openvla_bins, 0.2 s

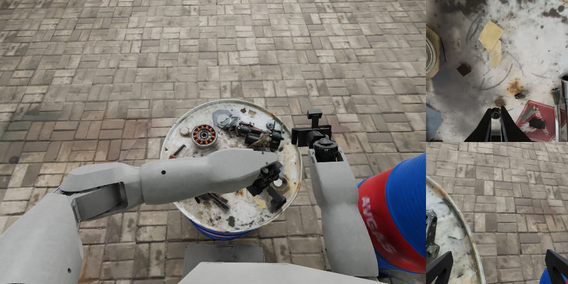R 371 -49 835, 13 -40 91, 98 -6 -17, 89. L 148 159 751, 2 47 88, -81 53 -27, 9. Base. Head 0 64. Camera 834, -1 -45 -89

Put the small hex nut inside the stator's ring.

128 128 128 128 128 128 253 99 91 144 130 128 127 0 128 128 128 128 128
